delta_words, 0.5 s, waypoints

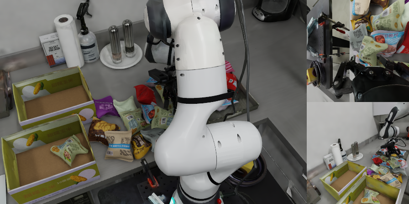R 61 1020 806, -14 84 -53, -34 46 82, 88. Camera 1103, -1 76 65, 100 1 0

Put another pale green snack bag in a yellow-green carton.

R left 3 down 19 near 2 tipaway 1
